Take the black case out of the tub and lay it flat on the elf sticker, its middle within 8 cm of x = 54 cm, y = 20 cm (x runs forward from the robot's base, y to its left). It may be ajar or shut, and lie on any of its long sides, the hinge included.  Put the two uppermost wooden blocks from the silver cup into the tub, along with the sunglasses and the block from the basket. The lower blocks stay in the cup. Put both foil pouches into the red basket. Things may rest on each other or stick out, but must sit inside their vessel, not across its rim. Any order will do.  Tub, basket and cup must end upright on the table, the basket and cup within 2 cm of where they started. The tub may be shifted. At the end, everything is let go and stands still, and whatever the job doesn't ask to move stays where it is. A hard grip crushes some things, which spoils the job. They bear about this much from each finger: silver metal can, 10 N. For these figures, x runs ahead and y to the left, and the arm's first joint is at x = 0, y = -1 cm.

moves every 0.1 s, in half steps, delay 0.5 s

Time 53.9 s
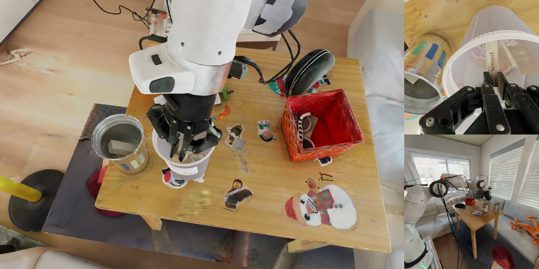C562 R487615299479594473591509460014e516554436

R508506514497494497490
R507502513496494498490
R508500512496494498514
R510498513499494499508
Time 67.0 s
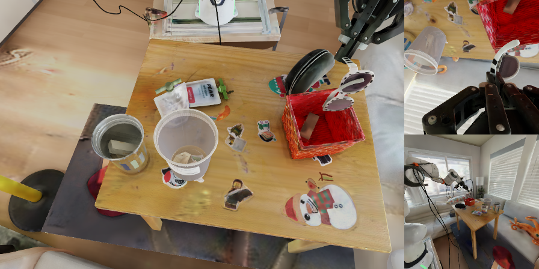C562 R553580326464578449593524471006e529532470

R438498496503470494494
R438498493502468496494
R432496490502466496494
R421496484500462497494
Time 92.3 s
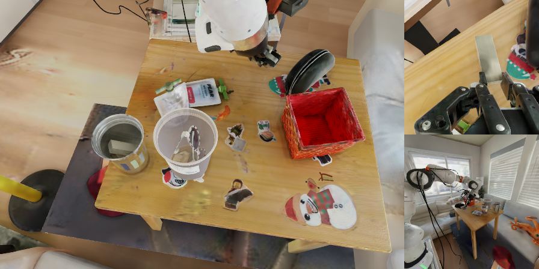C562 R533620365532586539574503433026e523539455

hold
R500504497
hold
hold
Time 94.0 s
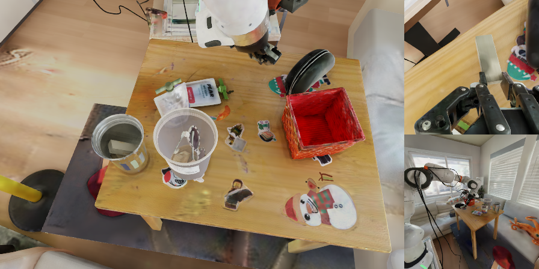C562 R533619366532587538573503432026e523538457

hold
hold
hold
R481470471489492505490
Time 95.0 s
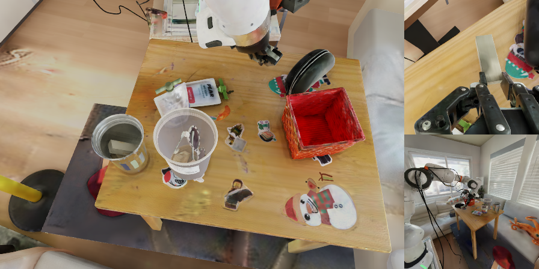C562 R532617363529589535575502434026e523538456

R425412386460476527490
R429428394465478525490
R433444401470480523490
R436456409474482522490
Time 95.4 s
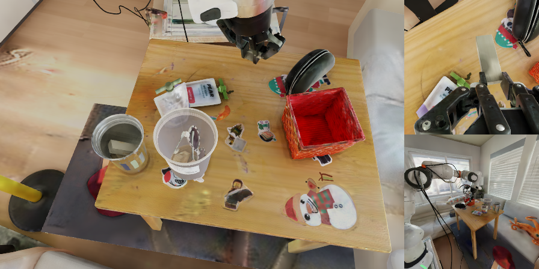C562 R523601349517597518581497442026e522539455

R437466411475484521490
R436472409475484521490
R434476408474484519490
R433482406474484519490
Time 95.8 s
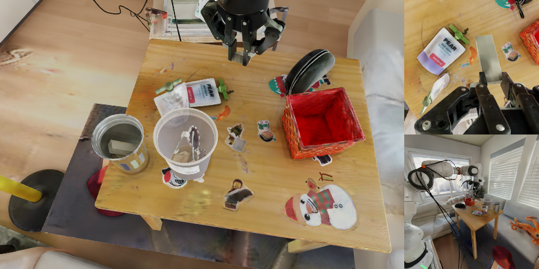C562 R514588334506600500587495452026e522541451

R436486406476486518490
R436490406476486518490
R454492428483488514490
R458504427483488511490
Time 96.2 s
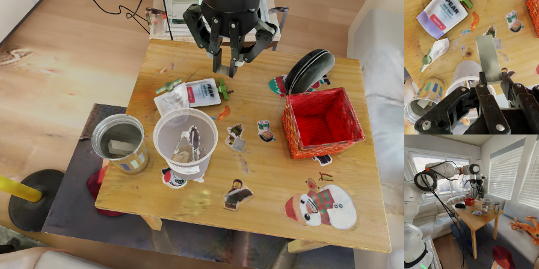C562 R506584322498599487591497458026e521545446

R458510424481486509490
R461512427481488509490
R467540443487490507490
R478562460491492503490
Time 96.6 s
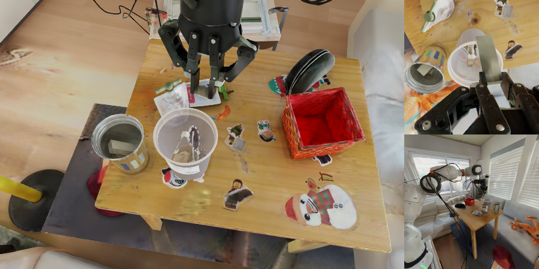C562 R497582310490597476593500464026e520549441

R489572471494492500490
R496580487499494499490
R500576497
R504566504
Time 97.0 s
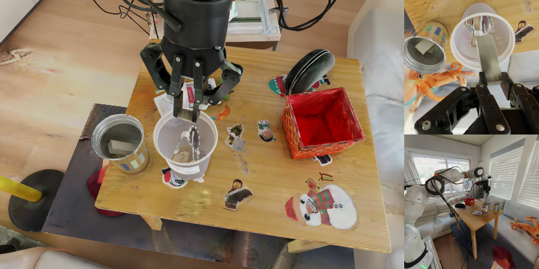C562 R491585301486594469595503468026e519553437

R507556507
R505546509
R505534511502496496490
R504526513
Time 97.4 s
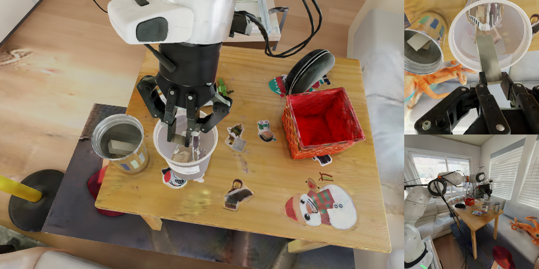C562 R489597297485593468595505469026e519555435

R505520511
R505518509
R505520509
R505516509
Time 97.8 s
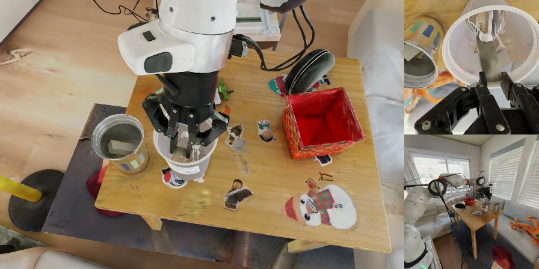C562 R489605296485594468595505469026e520556435

R507514510497496497490
R507512510496496496490
R507510510496496496490
R507506513
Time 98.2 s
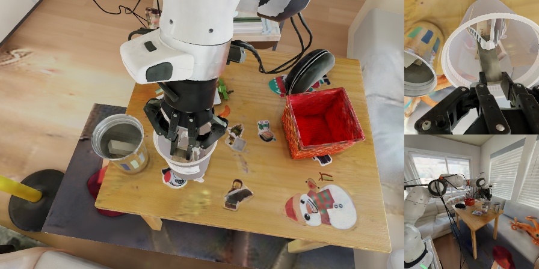C562 R489608297485594469595505469026e521556435

R507500513499496496514
R508496514499496496508
R507496513499496496508
R507496513
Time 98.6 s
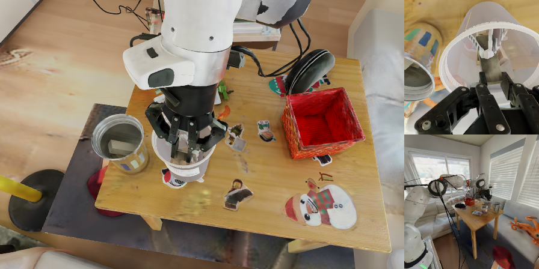C562 R489610296485594469595505469026e521556435

R505498514
R505500514
R503504511
R503504506
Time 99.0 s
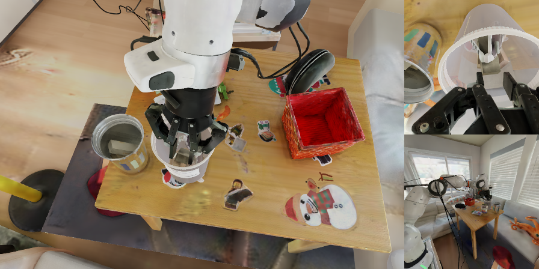C562 R489611296485594468595505470033e521555436

R501504501
hold
R499500496
R499500496
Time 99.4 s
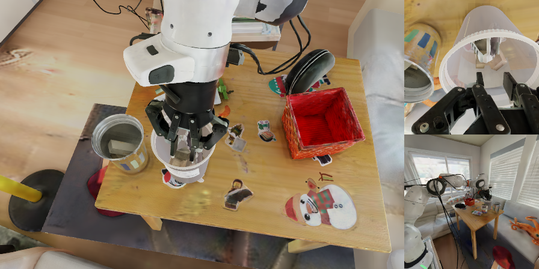C562 R490610298487594468596503471033e521553437

R497498494
R499498496
R499498496
R499498496
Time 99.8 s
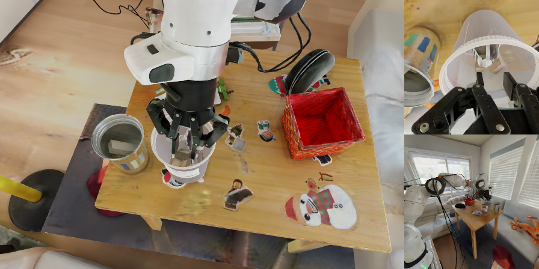C562 R490611299487594468596503471033e521553438

R499498496
R499498496
R499498496
R499500496
R497500497
R497502497
R497502497
R497504497
R496504498
R496504498
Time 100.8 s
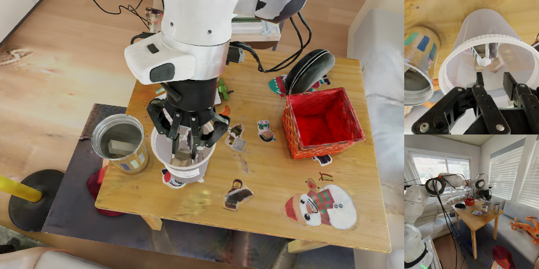C562 R490610298487594467596503471033e521553438

hold
hold
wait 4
R505462514
R511424526
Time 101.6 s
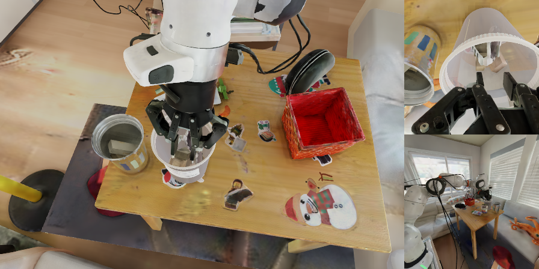C562 R490611298487594467596503471033e521553438

R504410548504492499500
R495408571508484500500
R482440594516470502500
R476472608518460502500
R479498597517464500500
R481512599520460500500
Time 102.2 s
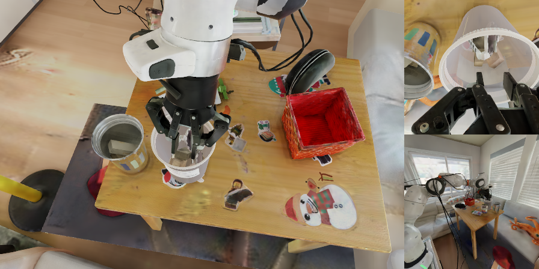C562 R491604298488594467596503472033e521552439

R485516600520454500500
R489514596523448501540
R492510593524444499540
R494508586524444499540
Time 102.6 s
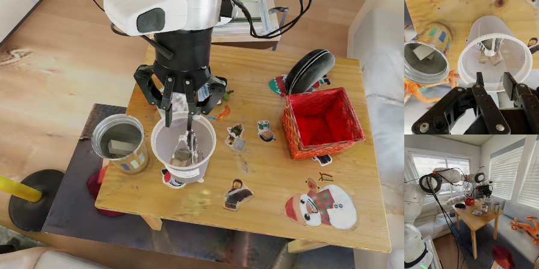C562 R487596308491595471599505486033e519546444

R492506579523444501535
R496504559517458500526
R497504552514462500517
R497502549514462500508
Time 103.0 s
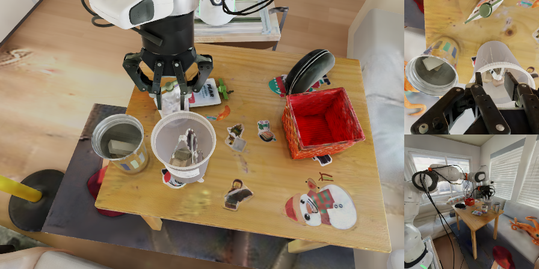C562 R484598317495597478600507505041e517543448

R496500548513464502500
R496496540510474502500
R496494534510476502500
R496494534510478502500
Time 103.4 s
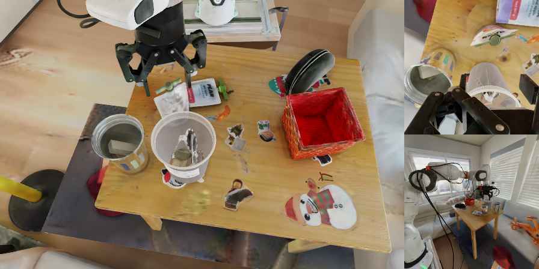C562 R483599326499599488595504531081e514541450

R496494534510476502500
R494496534508476503500
R492496532508476503500
R495496527507480502500
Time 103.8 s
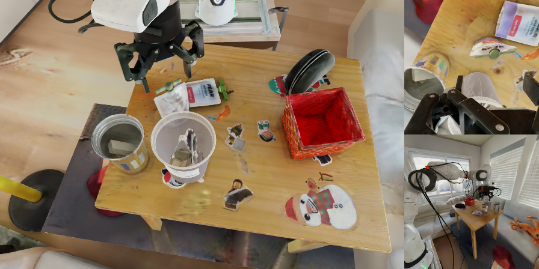C562 R482600330500600494590503544081e513541450

R498494524506486500500
R498494518503492500500
R498494516
R500494514
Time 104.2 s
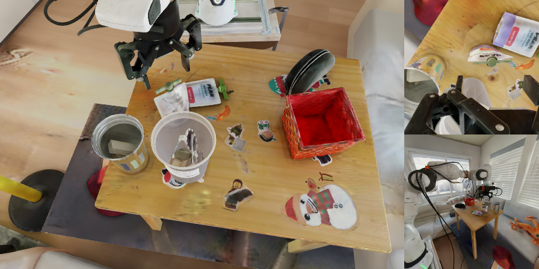C562 R481600333500600498585501553081e513541450

R500494514
R501494513
R501496510
R501500510
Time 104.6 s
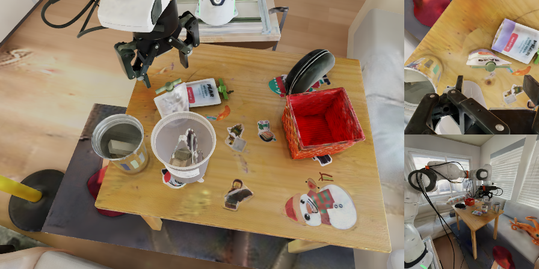C562 R481600334501600499583500556081e512541450

R501502507
R501506504
R500506503
hold
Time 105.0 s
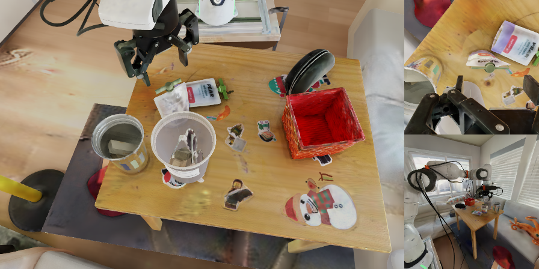C562 R481599335500600500582500558081e512541450

hold
hold
R500498494
R500498494
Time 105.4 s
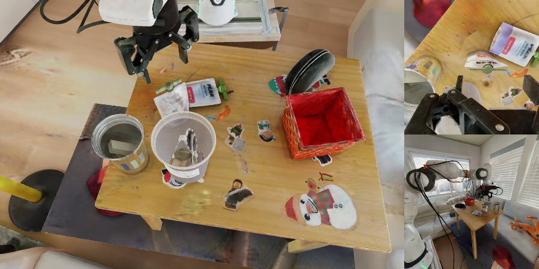C562 R481599336500600500582500558081e512540451

R500498494
R500500494
hold
hold
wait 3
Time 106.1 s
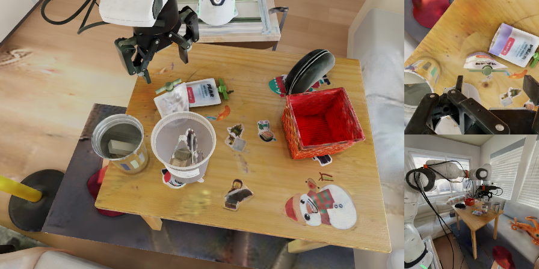C562 R481599336501600500582500558081e512540451

R500520497
R499540493501504501500
R499556496
R499562496
R500554497
R499546499
R499532499
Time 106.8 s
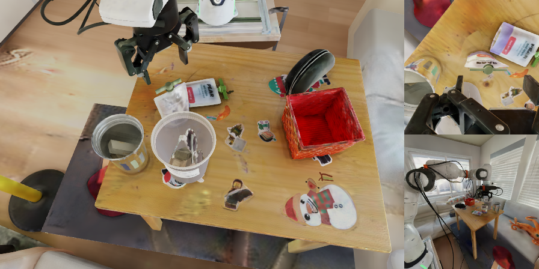C562 R481600336500600499582500558081e512540451

R499526499
R500516500
R499512501
R499506501
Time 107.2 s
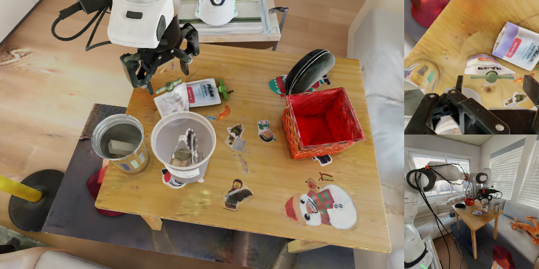C562 R481608336500600500582500558081e513540451

R499500501
R499498501499502501460
R499498501499502501460
R499498501500502500460
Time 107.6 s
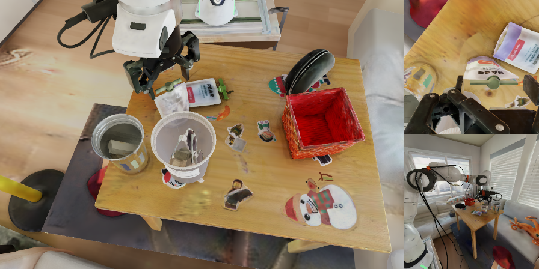C562 R481612336500600500582500558081e513540451

R498498504500502500460
R498498504500502500460
R498498504500502500460
R498498504500502500460
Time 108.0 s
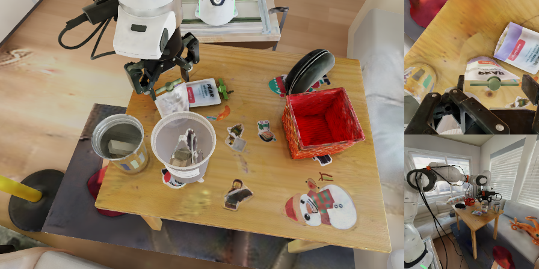C562 R481612335500600500582500558068e513540451

hold
hold
hold
hold
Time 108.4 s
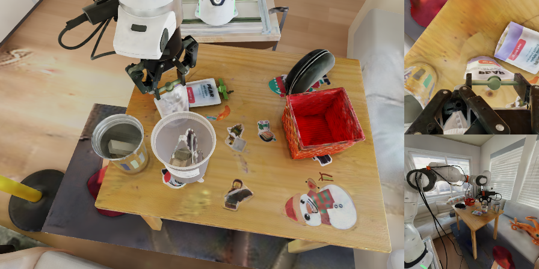C562 R481612336500600500582500558060e513540451

R500468492
R500436483
R500402480
R500382483
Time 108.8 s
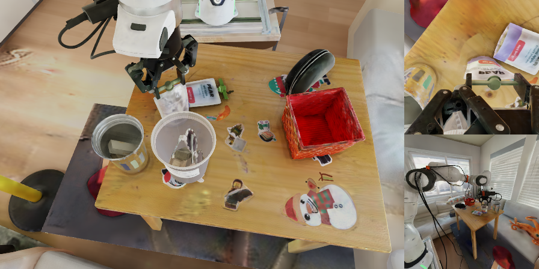C562 R481612336500600500582500557060e513540452

R498374486
R495374486
R496416482
R499460479
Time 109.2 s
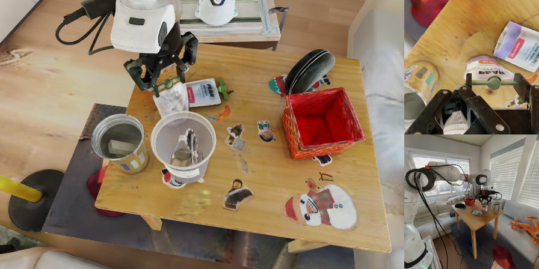C562 R481606335500600498582501557060e513540452

R502498476
R505514476507500499490
R506514480506500497490
R506510483
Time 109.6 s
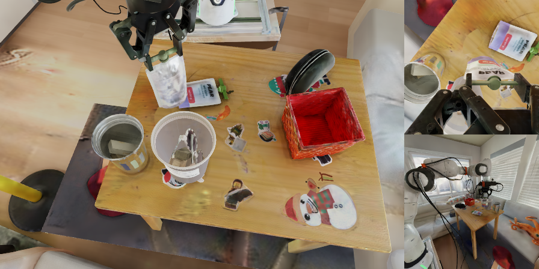C562 R481588336500600498582502557060e511540451

R505502485
R505494485
R506484489
R504482493
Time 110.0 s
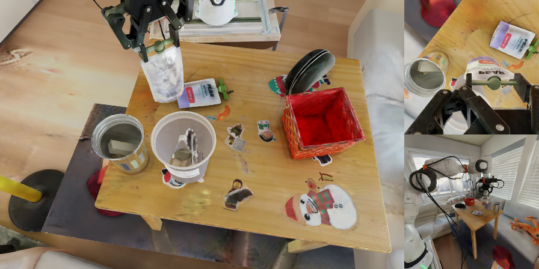C562 R480585335499600499583501556060e511543448

R503484497
R501492501
hold
R500504503
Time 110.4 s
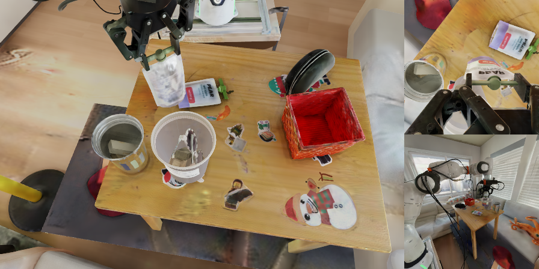C562 R480587334500600501583499556060e510545445

R500504503
R500504503
R500504503
R500504503
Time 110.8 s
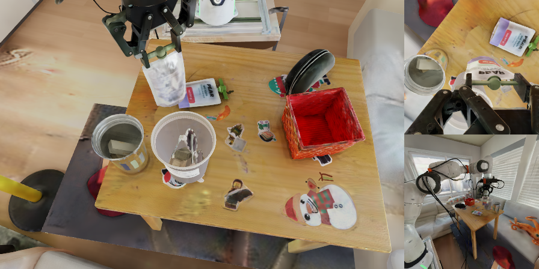C562 R481585333500600500583500556060e510546444

R501504501
hold
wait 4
R528486498497496500490
R557476496494492500490
